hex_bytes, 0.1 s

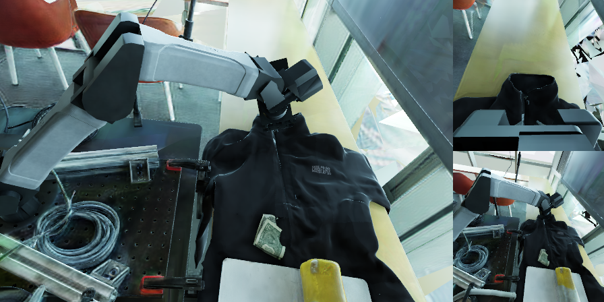R 195 439 493, 28 66 69, 92 -39 0, 23. Camera 538, 9 74 66, 99 -13 0

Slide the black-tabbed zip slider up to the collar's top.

7F47F97FC7FC7F6801B0D
